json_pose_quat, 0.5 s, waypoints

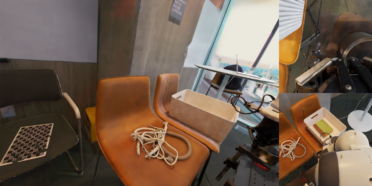R 317 -186 48, 0 -1 -100, -93 -37 0, 9. Camera 393 546 398, 68 -62 -39, -61 -78 16
{"arm": {"position": [0.317, -0.186, 0.048], "rotation": [0.002, 0.829, -0.560, 0.002], "gripper": 0.009}}

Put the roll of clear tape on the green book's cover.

{"arm": {"position": [0.381, -0.190, 0.170], "rotation": [0.000, 0.829, -0.559, -0.003], "gripper": 0.000}}
